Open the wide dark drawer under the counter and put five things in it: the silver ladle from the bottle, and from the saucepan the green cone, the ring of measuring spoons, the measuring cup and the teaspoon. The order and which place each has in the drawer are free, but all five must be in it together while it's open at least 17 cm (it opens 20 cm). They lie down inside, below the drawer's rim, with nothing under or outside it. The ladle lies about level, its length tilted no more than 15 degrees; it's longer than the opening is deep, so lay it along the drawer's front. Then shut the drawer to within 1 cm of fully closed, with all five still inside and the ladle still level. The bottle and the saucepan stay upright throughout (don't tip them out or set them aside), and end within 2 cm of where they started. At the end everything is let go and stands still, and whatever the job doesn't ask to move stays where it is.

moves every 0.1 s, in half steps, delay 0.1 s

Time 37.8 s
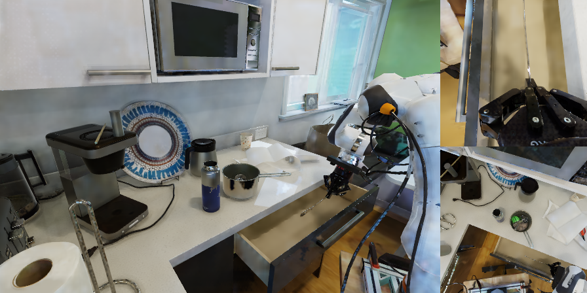C521 R629651465455587479444490582003e621523389

R530596531503494501497
R528588527503492501497
R523568523503492501497
R518556524503492501497
R515546523503494501497
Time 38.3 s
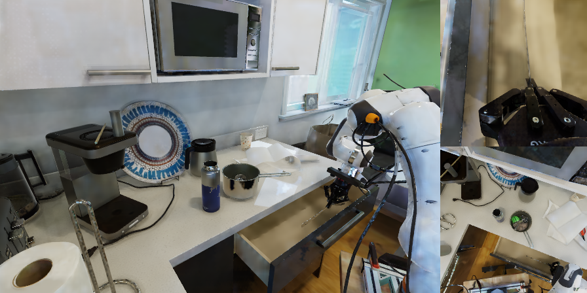C521 R633667468455587479444491582003e621532399

R514538522503494501497
R514534517503494501497
R513530516503492501497
R512528514503492501497
R508526512503492501497
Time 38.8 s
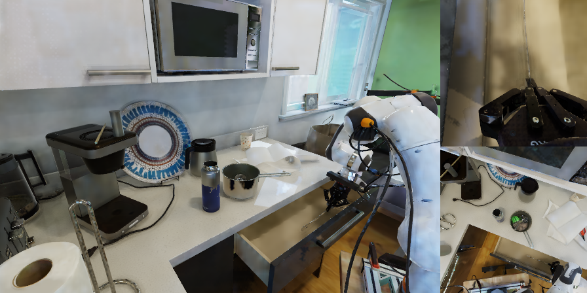C521 R634673469455587479444491582003e622537403

R507526510503494501497
R506520508504494502497
R506516508504494502497
R507514507506494501497
R507510507504494499527
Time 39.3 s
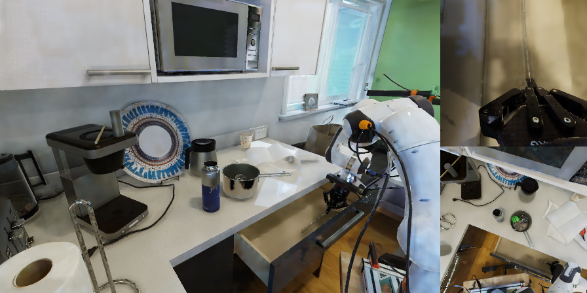C521 R635676470455586478444491582003e622540404

R506508508503494501527
R504506507503494501525
R504506507503494501515
R503506505503494501506
R505508504503494501500
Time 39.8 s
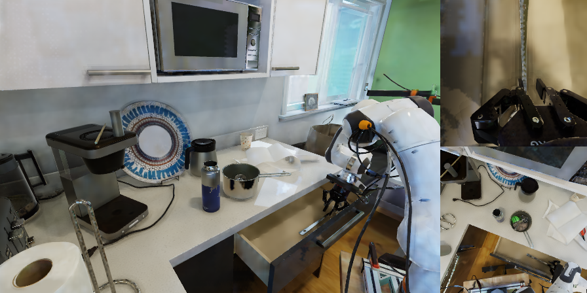C521 R635676470455587479444491582030e622540404

R505508504503494501500
R504506502
R504504502
hold
hold
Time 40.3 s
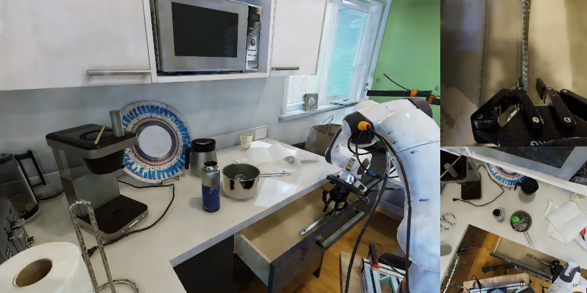C521 R635677471455587479442489581030e622541405

hold
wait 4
R490450492
R483402485
R470358477
R459328460
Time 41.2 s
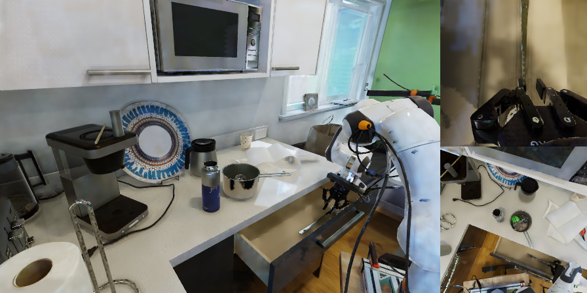C521 R635673472455587480441488580030e622538403

R463364452
R458366441493502497500
R456368433492502498500
R443360432491502497500
R431350436491502497500
